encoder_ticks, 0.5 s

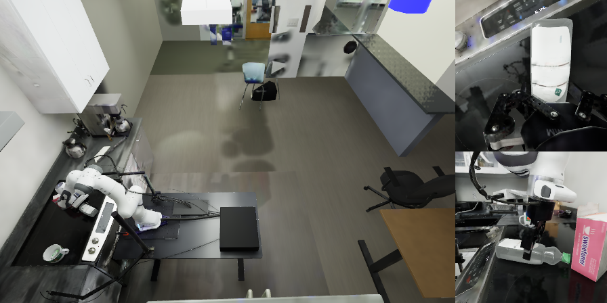R joints -10 31 -3 -115 5 136 9, 543 -115 29, -17 7 -98, 43 90 -1, 89. Camera -718 854 1877, -1 -66 -75, -100 1 0
1934,2398,2019,738,2103,3599,2153,89

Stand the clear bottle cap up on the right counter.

1932,2390,2022,723,2105,3613,2136,89
